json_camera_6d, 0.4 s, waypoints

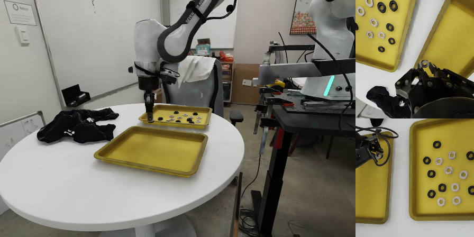R -109 -4 739, 0 93 36, 10 35 -93, 26. Camera 342, -1 -93 -36
{"arm": {"position": [-0.109, -0.004, 0.739], "rotation": [0.995, -0.031, 0.094, 0.099, 0.354, -0.930], "gripper": 0.026}}

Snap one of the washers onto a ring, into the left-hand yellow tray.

{"arm": {"position": [-0.116, 0.044, 0.681], "rotation": [0.995, -0.043, 0.090, 0.100, 0.357, -0.929], "gripper": 0.000}}
